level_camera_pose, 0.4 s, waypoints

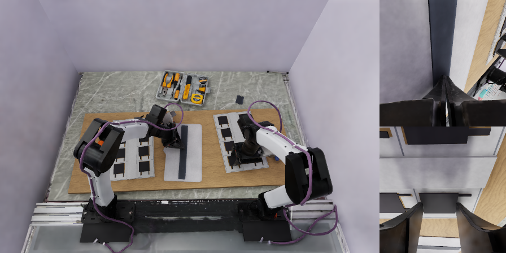R 218 928 380, 0 100 0, 14 0 -99, 43. L -15 931 444, 71 70 9, 70 -71 5, 0. Camera 964, 2 86 50, 100 -2 0
R554732345500600500514500401043 L496733361571570509570429505000

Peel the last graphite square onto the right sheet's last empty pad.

R554732345500600501514501401033 L496735361569572508572431507000
